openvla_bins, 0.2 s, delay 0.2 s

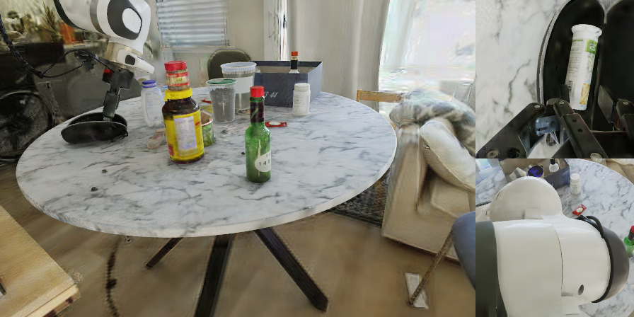R -368 -90 772, -30 95 8, -36 -19 91, 37. Camera 280, -5 -89 -44

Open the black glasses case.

128 128 128 128 128 128 106
